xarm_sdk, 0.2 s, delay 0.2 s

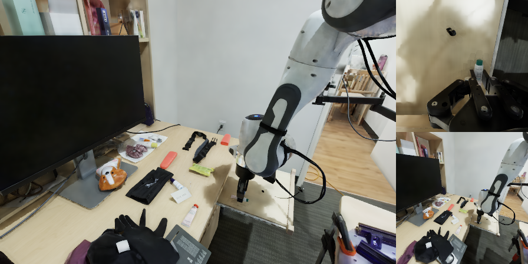R 437 -210 -40, -2 2 -100, -24 97 2, 18. Camera 267 386 550, 48 -74 -46, -82 -57 5
arm.set_servo_cartesian([436.5, -209.9, -40.4, 178.7, -0.6, -166.3])
arm.set_gripper_position(173)

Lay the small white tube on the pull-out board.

arm.set_servo_cartesian([442.9, -213.0, -56.8, 180.1, 0.0, -168.1])
arm.set_gripper_position(0)
